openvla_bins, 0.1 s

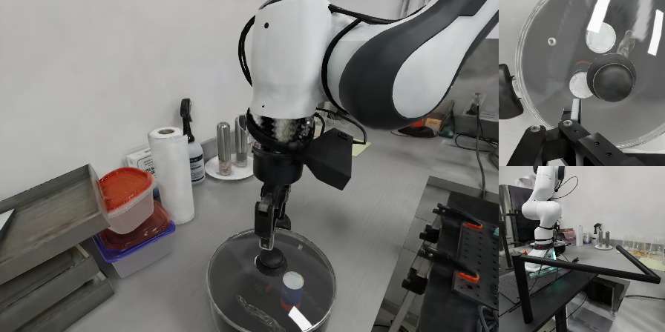R 40 112 445, -1 88 48, -35 44 -83, 74. Camera 523, 1 -88 -48

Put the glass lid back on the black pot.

128 128 128 128 128 128 217
